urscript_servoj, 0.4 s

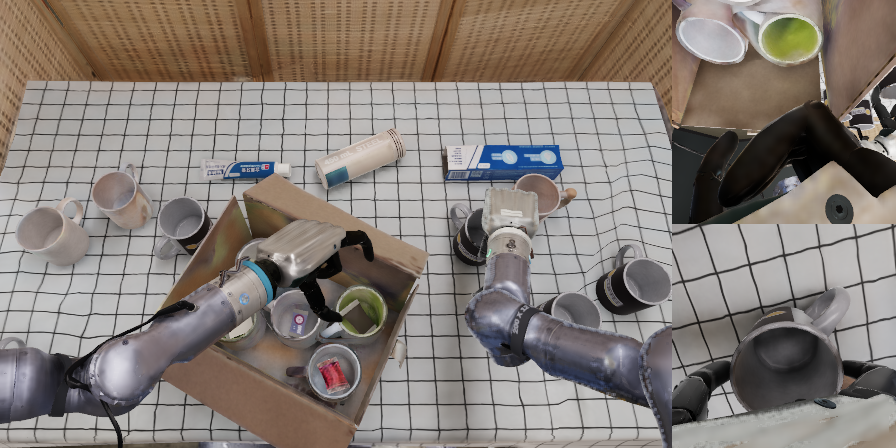R joints 68 -86 9 -73 15 57 -57, 520 -276 88, 2 8 -100, 98 -22 0, 79, tips -4 80 134, -11 146 143, -22 76 95, -35 84 77, -53 81 72. L joints -64 -72 -30 -109 8 32 39, 380 -34 235, -35 -65 -67, 89 -45 -3, 85, tips -2 73 135, 10 148 139, 20 79 90, 36 82 80, 49 81 62. Camera 220 -11 864, 37 0 -93, 2 -100 1
servoj([1.1862, -1.5061, 0.1589, -1.2768, 0.2572, 0.9946, -0.9929]) # right
rq_move(49) # right
set_thumb([-0.004, 0.080, 0.134]) # right
set_index([-0.011, 0.146, 0.143]) # right
set_middle([-0.022, 0.076, 0.095]) # right
set_ring([-0.035, 0.084, 0.077]) # right
set_little([-0.053, 0.081, 0.072]) # right
servoj([-1.1255, -1.2645, -0.5307, -1.9025, 0.1420, 0.5564, 0.6809]) # left
rq_move(32) # left
set_thumb([-0.002, 0.073, 0.135]) # left
set_index([0.010, 0.148, 0.139]) # left
set_middle([0.020, 0.079, 0.090]) # left
set_ring([0.036, 0.082, 0.080]) # left
set_little([0.049, 0.081, 0.062]) # left

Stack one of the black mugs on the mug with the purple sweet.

servoj([1.1935, -1.4782, 0.1624, -1.3130, 0.2713, 1.0046, -0.9988]) # right
rq_move(165) # right
servoj([-1.0849, -1.0384, -0.4675, -1.8558, 0.0754, 0.4520, 0.6988]) # left
rq_move(1) # left
set_thumb([-0.001, 0.071, 0.136]) # left
set_index([0.009, 0.150, 0.139]) # left
